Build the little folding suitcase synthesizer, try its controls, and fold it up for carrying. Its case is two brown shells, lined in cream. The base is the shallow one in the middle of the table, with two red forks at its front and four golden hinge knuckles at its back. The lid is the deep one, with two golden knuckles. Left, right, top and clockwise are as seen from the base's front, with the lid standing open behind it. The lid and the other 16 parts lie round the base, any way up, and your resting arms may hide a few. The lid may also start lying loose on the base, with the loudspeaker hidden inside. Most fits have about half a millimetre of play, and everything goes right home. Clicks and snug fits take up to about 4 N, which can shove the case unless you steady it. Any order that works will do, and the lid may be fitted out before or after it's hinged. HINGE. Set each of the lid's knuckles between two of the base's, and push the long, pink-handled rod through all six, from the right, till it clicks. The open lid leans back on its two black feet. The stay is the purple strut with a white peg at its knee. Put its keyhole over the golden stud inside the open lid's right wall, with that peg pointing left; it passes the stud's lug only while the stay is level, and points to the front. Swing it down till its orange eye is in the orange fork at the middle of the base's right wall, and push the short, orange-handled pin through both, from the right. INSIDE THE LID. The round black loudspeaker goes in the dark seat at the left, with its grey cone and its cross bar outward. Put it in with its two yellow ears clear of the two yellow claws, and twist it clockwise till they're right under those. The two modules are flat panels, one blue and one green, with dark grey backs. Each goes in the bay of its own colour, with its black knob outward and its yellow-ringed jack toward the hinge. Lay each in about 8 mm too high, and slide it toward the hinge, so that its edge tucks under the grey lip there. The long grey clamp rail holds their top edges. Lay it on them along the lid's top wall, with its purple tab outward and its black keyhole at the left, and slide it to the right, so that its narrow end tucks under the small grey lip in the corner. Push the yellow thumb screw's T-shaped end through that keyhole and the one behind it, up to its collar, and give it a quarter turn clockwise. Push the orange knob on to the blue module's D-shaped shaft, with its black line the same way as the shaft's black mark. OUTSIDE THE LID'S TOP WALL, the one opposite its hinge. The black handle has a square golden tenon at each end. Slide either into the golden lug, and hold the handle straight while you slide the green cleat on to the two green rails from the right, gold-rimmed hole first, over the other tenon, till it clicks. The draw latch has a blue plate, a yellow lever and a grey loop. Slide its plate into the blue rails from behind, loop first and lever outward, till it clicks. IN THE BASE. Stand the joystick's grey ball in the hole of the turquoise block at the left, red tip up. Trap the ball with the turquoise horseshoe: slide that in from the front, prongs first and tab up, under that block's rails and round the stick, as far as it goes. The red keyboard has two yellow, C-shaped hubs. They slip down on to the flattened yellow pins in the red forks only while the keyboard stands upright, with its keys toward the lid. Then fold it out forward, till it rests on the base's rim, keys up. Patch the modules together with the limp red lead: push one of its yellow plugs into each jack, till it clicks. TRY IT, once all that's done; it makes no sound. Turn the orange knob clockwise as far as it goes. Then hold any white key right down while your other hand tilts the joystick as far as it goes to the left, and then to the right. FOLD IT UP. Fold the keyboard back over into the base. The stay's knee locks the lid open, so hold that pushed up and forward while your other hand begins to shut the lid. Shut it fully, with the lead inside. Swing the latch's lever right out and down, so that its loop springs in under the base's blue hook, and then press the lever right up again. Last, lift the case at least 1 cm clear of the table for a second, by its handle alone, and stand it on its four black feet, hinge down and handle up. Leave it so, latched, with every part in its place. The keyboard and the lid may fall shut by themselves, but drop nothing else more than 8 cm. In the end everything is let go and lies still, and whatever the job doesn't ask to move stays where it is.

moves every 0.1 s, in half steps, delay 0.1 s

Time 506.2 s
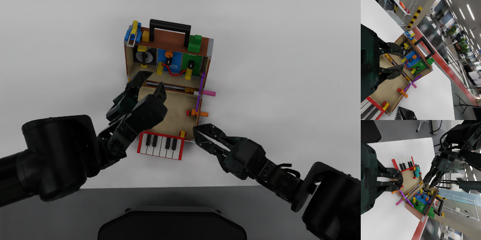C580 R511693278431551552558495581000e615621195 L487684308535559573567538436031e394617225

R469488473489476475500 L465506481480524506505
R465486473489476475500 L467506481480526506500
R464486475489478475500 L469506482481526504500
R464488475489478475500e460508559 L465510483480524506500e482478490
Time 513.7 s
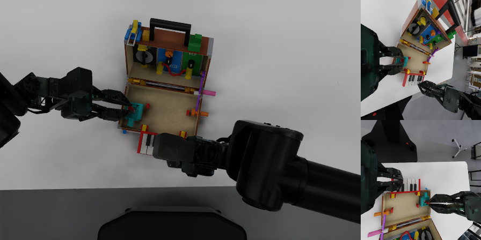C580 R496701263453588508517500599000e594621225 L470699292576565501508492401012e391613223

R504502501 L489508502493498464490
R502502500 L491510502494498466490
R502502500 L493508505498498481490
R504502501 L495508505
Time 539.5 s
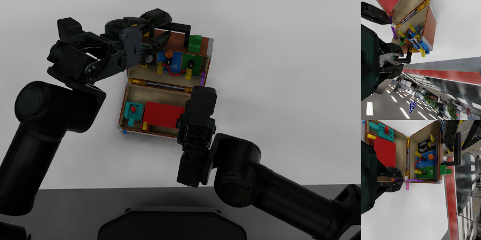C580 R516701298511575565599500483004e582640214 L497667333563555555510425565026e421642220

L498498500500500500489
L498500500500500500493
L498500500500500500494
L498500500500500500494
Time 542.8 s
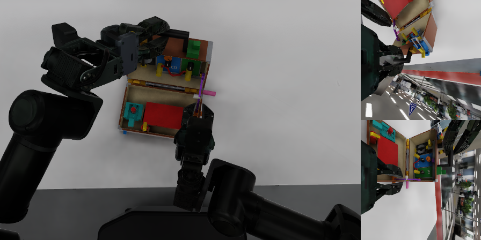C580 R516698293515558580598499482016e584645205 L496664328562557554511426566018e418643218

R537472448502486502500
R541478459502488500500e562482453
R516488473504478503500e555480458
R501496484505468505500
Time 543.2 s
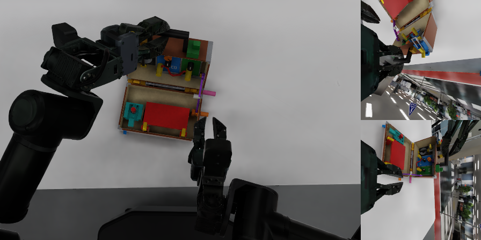C580 R521692284503557582600502495016e597640198 L496664328562557554511426566018e418643218

R504500491508464502500
R498502491508462502500
R497504493507464504496
R499500496507464504500
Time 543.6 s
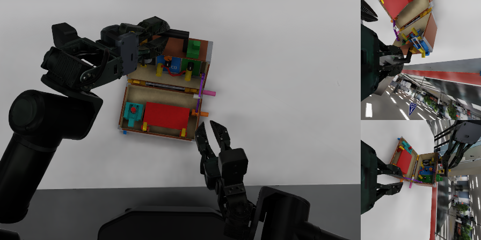C580 R520693282478552583597505523016e608632193 L496664328562557554511426566018e418643218

R499504494508464502495
R503504496508464502500
R501506496506464501500
R504504499508466502500
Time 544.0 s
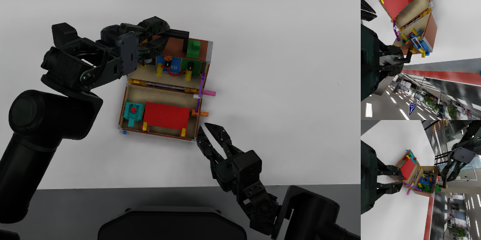C580 R517693280457547577588506547012e613626192 L496664328562557554511426566018e418643218

R500504498508464502500
R503508496508464502500
R504504501508466502500e505496497
R504508499508466502500
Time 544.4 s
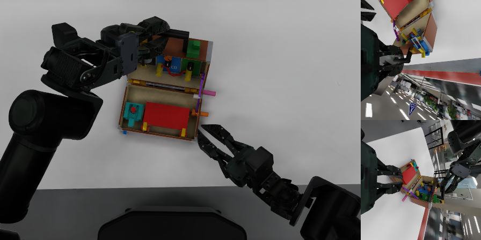C580 R515694278433541562569504572012e616622192 L496664328562557554511426566018e418643218

R502504502507466504495
R500506500507466504495
R500502502509464504491
R498506502507464504495
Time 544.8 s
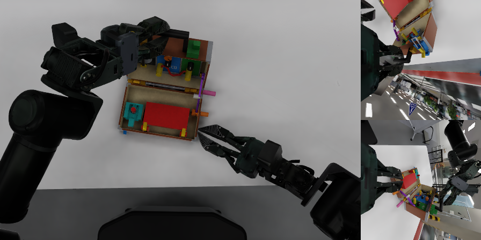C580 R514694277417536543546502589001e614624194 L496664328562557554511426566018e418643218

R501524506506476501500
R503536507504488499500
R502538500502492500500
R500528502
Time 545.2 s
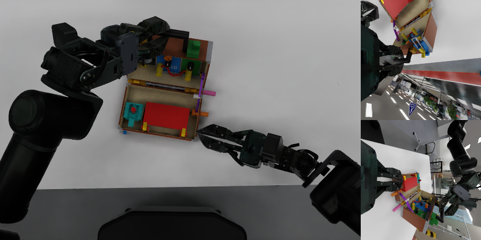C580 R514699277412534533535499594000e610628197 L496664328562557554511426566018e418643218

R502526502
R500520500
R502518498
R500516498
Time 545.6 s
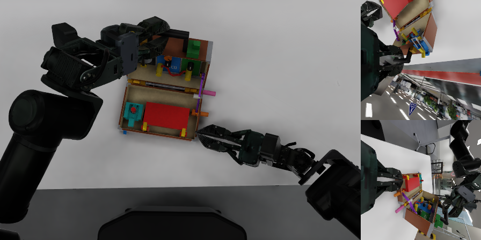C580 R514703277411533532534499594000e607631198 L496664328562557554511426566018e418643218

R500516500
R502520498
R505522497
R507520495
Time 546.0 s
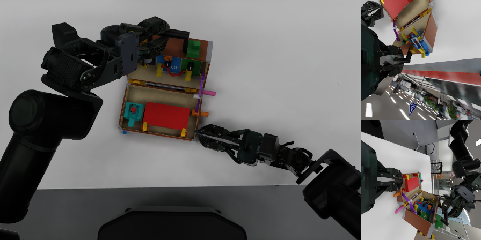C580 R513704278411531533534498594000e606632199 L496664328562557554511426566018e418643218

R507520493497500495500
R509520494497500495500
R509520494497500495500
R509520494495500495500
R509520494495500495500
R507520493497500495500
R509520494
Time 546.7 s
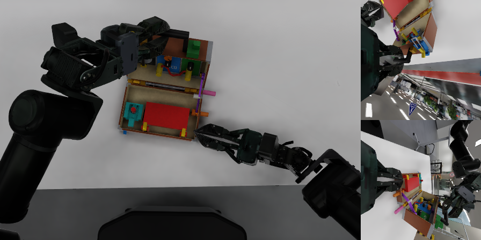C580 R513704278411531532533499594000e605632199 L496664328562557554511426566018e418643217

R509520494
R509520494497502495500 L498498491498498500490
R509520494497502495500 L497494483
R509520494497500495500 L496490467496500501490
R510520492495500495500 L494488456
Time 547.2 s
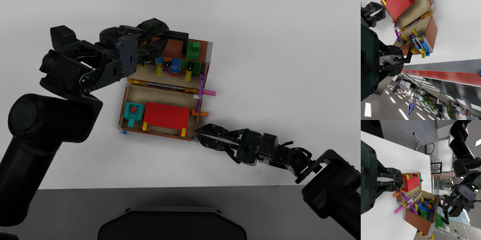C580 R512704278411531533534498594000e605633199 L496663326562557554510426567018e417644216

R510520492495500495500 L493490452496500501490
R510518492 L493494452494500501490
R510520492 L494496450
R509520494 L496498448494502499490
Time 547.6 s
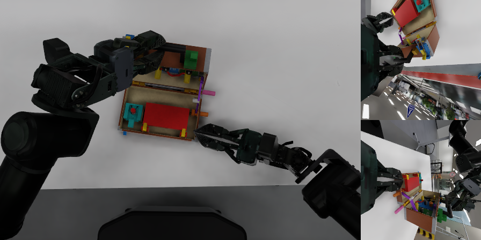C580 R512704278411531532534499594000e605632199 L494661317561559553510428569018e414646211

R509520494 L496502448494502501490
R509520494 L494504448
R509520494 L494508448494500501490
R509520494 L494510448494500501490e497514463
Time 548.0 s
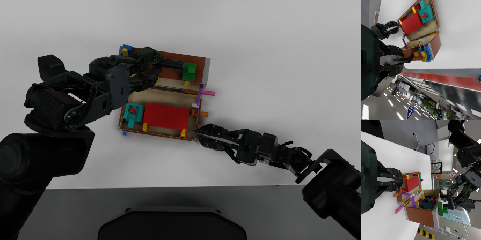C580 R512704278411531532534499594000e605632199 L493660308561561551511430571019e411647205

R509520494 L494514450494500501490e498514461
R509520494 L494518450494500501490
R509520494 L494520450494500501490
R509520494 L492524449492500500490
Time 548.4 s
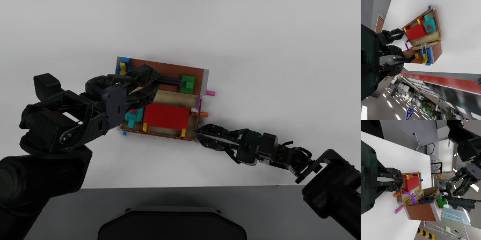C580 R512704278411531532534499594000e605632199 L491661297561562549511432573018e409650197

R509520494 L492528447492500500490
R509520494 L492530449491500502490
R509520494 L493534452491500502490
R509520494 L493538452491502502490
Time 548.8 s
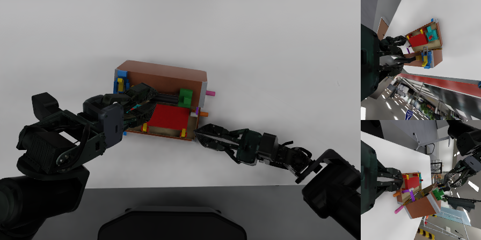C580 R512704278411531532534499594000e606632199 L490664290561564547511434574019e407650190

R522496490 L493540454492500500490
R535474489 L492542456492500500490
R555468490 L493542462491500502490
R560466494 L492538468493500503490
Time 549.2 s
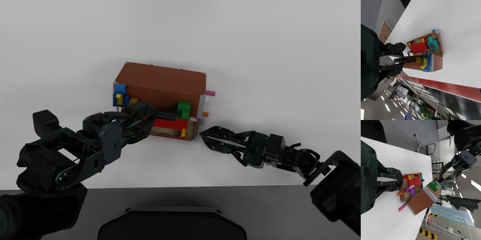C580 R519701276411534532534500594000e610627196 L489670281561566545512437577018e404650183

R567474493 L493536472
R541458500500504498500 L494540470494500501490e500502469
R515436509498508498500 L493540472491500502490e502502470
R498428512500506498500 L492538476491498502490
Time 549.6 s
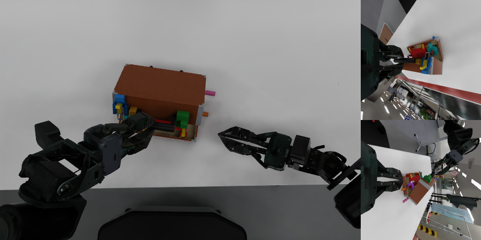C580 R528693276413536534537501593000e617620193 L488675276561567543512439578019e403650177

R487430516502506498500 L494536478494498501490
R478430518500506498500 L494536480
R474426517500506498500 L494536480
R486452511 L493554474493498503490
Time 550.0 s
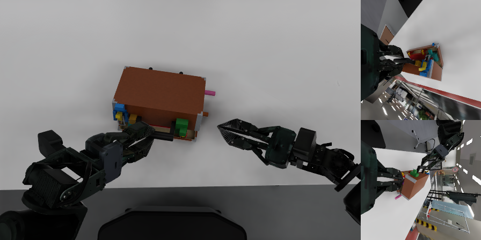C580 R525680279416537539542500591000e620613192 L488680272561568542512440579019e403650173

R493480503 L492566470491500502490
L492554476491500502490
L493542484493498503490
L493542486
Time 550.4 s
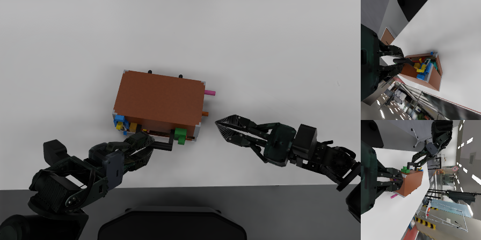C580 R524678280416537539542500591000e621611192 L487688268560569539513443581018e402649170

L493546484496498501490
L494542489494500501490
L495530493
L495524495
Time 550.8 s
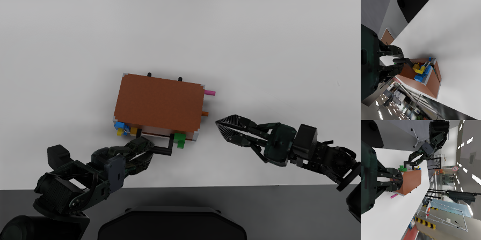C580 R524677280416537539542500591000e621611192 L487695265560571537512446583018e402649168

L496520497
L496520497
L496520497498498502490
L496520497
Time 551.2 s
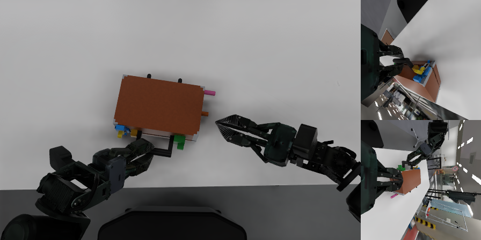C580 R524677280416537539542500591000e621611192 L487698265560571537513446583018e402649168

L496516497
L496514499
L498514500
L498512500
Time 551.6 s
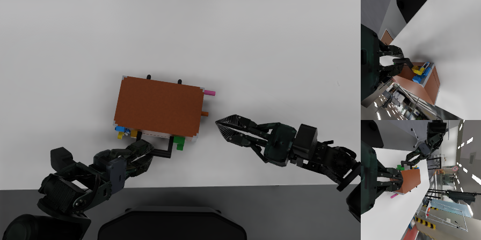C580 R524677280416537539542500591000e621611192 L486700264560571537513446583018e402649167

L498508500
L498504500
L498504500
L498504500
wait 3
L498502500498500502514
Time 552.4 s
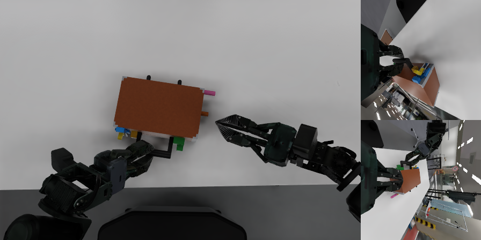C580 R524677280416537539542500591000e621611192 L486701264560571537512446583018e402649167

L500502500498500502514
L502496502500500500511
L504494501500502498505
L504496501
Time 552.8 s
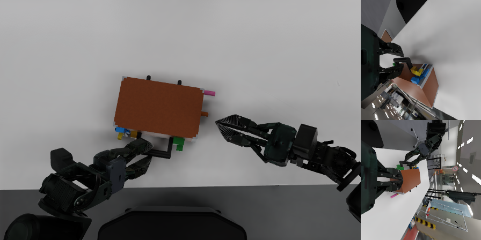C580 R524677280416537539542500591000e621611192 L486702264559572536513448584030e402649167

hold
hold
hold
R471502504 L489488494
R441506509 L480474486502500500500
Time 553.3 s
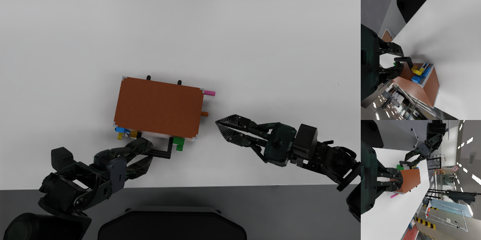C580 R523678281416538540543499590000e620613193 L486701264560572536513447584031e401648167

R419502506 L475466483
R421504507 L473456484503504496500
R423502509 L465446489505508495500
R423502509 L458442494509510496500
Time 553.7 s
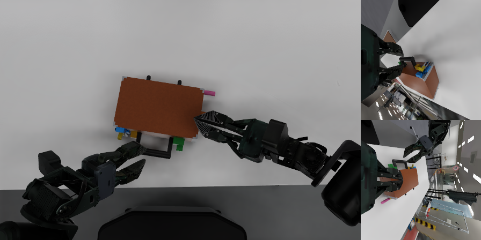C580 R509679283416538540543499591000e616618198 L481693261562570536514446583031e397644165

R423502509500496500500 L467454504510514492500
R423506507 L471468511512518490500
R428506512e457540524 L468478516512518492500
R454528505e464540509 L465484522514522491495
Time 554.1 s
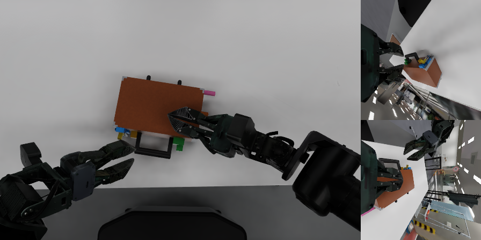C580 R494679285416538538541499591000e609624204 L476684261570563533519439577031e389638166

R481546504 L464488526517526487495
R498554500 L458498528515526487494
R499544496 L460502527515528485500e505508566
R499534496 L462506527517528485495e517514579
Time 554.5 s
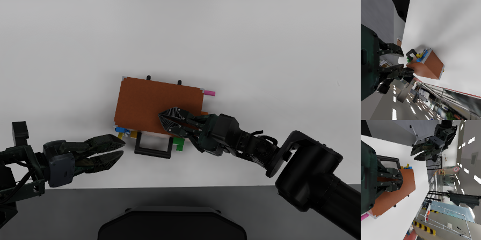C580 R490687286416537538541499591000e604630205 L469682265584550522528427562025e386636178

R499530496 L464506530517526485500
R499520496 L466512528515526485500
R501520494 L468518530515526485500
R501520494 L481512525508516489500
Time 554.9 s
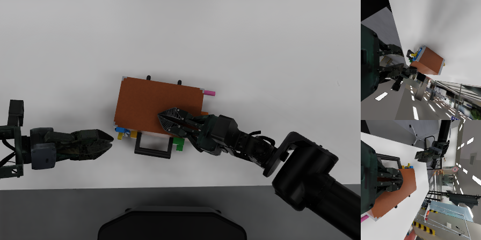C580 R490688286415536539541499591000e602632205 L462685268592539508531417546022e392638195

R502520492 L487510524505506493500
R504520493 L489516512505508493500
R504520493 L493512515504506493500e482434572
R504520493 L480516508505510497500e479430567
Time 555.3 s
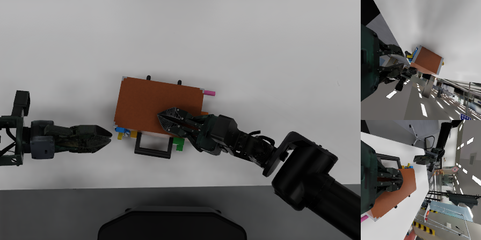C580 R490688286415536539541499591000e602632205 L461687271594533506528414543022e397636209

R504520493 L479522504504510499500e494444560
R504520493 L481518504504508499500e504458552
R504520493 L482514507504508499500e510468543
R504520493 L489514506502508500500
